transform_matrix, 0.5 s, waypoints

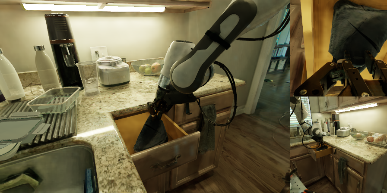R 593 338 -45, 26 15 -95, 8 98 18, 29. Camera 149 697 312, 76 -51 -40, -57 -82 -4
matrix: -0.962 0.083 0.260 0.593 0.125 0.981 0.149 0.338 -0.243 0.176 -0.954 -0.045; gripper: 0.029

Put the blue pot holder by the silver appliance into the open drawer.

matrix: -0.964 0.072 0.256 0.585 0.117 0.979 0.165 0.332 -0.238 0.189 -0.953 -0.090; gripper: 0.000
